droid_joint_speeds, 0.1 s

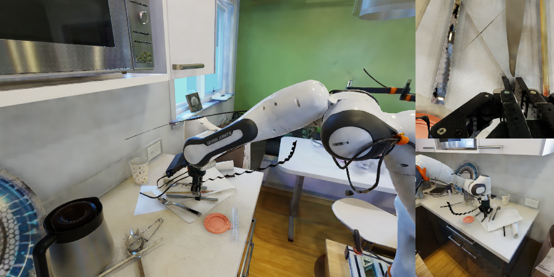R joints 9 30 -19 -94 10 122 151, 673 -82 19, -2 -3 -100, 28 -96 2, 11. Camera 335 548 554, 40 -85 -36, -90 -43 1

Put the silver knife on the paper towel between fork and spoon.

[0.14, 0.03, -0.15, 0.01, 0.03, -0.02, -0.03, 1.00]
